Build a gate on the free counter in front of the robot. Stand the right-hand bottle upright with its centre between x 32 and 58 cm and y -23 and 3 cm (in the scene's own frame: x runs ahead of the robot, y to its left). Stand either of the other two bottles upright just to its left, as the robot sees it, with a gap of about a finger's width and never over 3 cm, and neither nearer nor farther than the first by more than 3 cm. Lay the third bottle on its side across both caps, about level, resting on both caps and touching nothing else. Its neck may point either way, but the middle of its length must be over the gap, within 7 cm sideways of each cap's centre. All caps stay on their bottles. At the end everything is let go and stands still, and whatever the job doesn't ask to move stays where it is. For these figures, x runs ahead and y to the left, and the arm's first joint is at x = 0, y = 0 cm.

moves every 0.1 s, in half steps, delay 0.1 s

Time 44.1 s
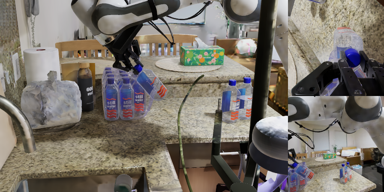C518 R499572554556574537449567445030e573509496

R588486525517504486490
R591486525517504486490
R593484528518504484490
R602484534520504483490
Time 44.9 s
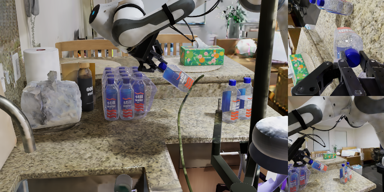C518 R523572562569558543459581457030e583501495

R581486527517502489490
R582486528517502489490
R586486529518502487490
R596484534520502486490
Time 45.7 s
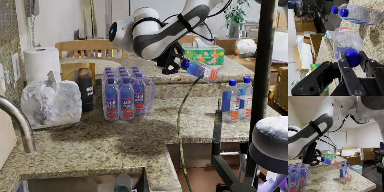C518 R546572571579540546471591470030e590497494

R576484528516502490490
R579484528516502487490
R582484528516502487490
R592484532518502484490
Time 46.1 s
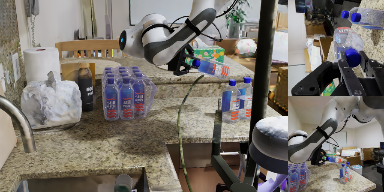C518 R557571575583531547478595477030e593495494

R576484525516502487490
R579484520517502486490
R581484512518502484490
R583484510520502483490
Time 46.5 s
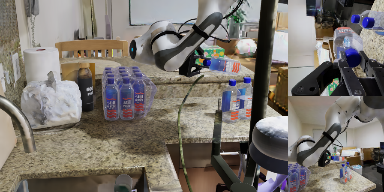C518 R570572579586520547486598484030e596494494

R568482505517502486490
R558482496516502487490
R549480487516502487490
R544478484516502487490
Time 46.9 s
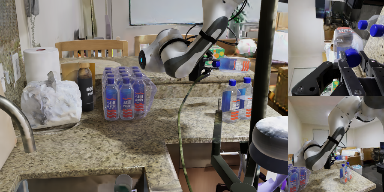C518 R578573578588512546492599490030e597494494

R540478486514502489490
R532478487513502490490
R524476490513502493490
R518476490511500494490
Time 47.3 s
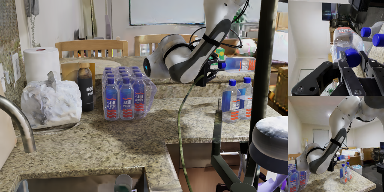C518 R582574577589507546496600493030e597494494

R517476489510500493490
R514478486510500493490
R514478483511500491490
R510476484510500493490
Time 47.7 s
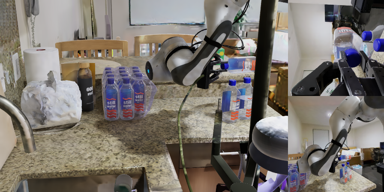C518 R584574575589504545498600495030e597494494

R506476489508500494490
R501476493507500496490
R499476496507500496490
R499476496506500497490
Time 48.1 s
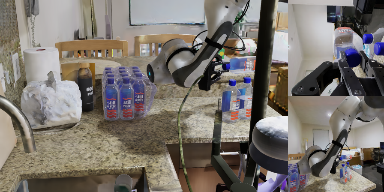C518 R585574574589503545499600496030e597494494

R499476496506498497490
R497480497
R499484499
R500492500
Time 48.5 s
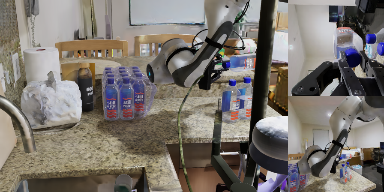C518 R584572574589501545500600498030e597494493

R503496500
hold
R504502501
hold
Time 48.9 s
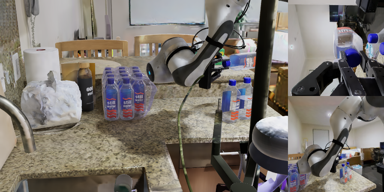C518 R585571574589500546500600499030e598493493

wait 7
R496506501
R496512501
R494524500501502501490
R493538499
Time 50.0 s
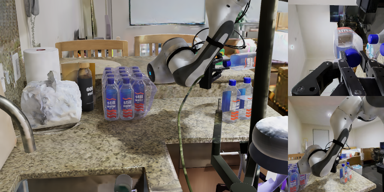C518 R585571574589500545500600499030e597493493

R492548497
R492552497
R493550496
R494542494
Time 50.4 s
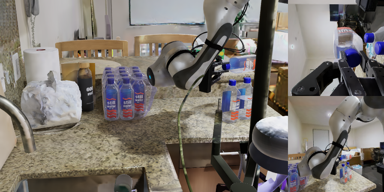C518 R584575574589500546500600500030e595494494

R494538494
R494536494
R494536494497506503490
R496532493497506503490
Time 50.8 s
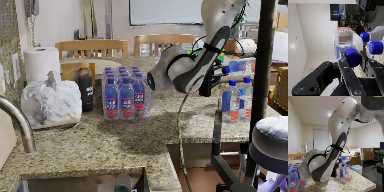C518 R584578574588499547501600500030e594495495

R494530494497506503490
R496530496497506503490
R496526496499506501490
R496524496499506501490
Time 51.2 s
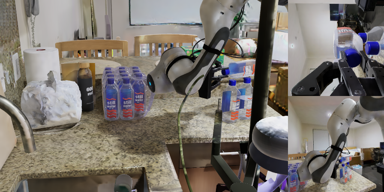C518 R584580574589499547501600500030e593496496

R496522496499506501490
R496520496497506503490
R496518496499506504490
R494516497
